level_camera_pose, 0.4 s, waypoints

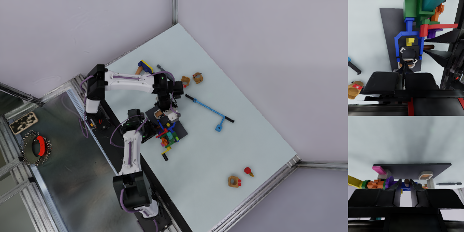R -97 894 166, 25 96 10, -50 4 87, 24. L -53 870 251, 11 87 -48, -85 -17 -50, 0. Camera 955, 0 97 26, 100 0 0
R476723291525596510450504587024 L487717313511587452415483450000

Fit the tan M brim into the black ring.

R472703284515599507458500591025 L484699319522590462438483423000
